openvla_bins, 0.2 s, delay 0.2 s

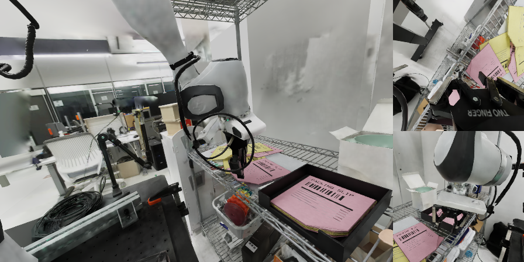R 156 132 469, 26 86 43, 43 -50 75, 56. Camera 342, -16 -96 -23

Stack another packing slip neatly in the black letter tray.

130 133 131 128 129 128 161
